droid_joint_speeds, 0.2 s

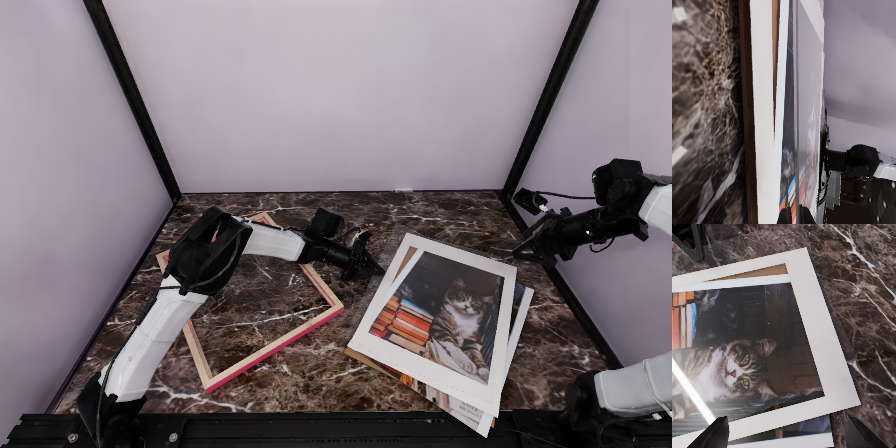R joints -11 78 65 -57 -34 -56, 306 -380 183, 42 48 -77, 74 -67 -1, 69. L joints -40 146 101 6 58 -53, 352 -89 36, -23 -92 -33, -13 -31 94, 3. Camera -177 16 671, 75 1 -66, 0 -100 -1

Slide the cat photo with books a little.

[0.00, 0.00, 0.00, 0.00, 0.00, 0.00, 0.22, 0.05, -0.09, -0.24, 0.64, 0.25, -0.47, 1.00]
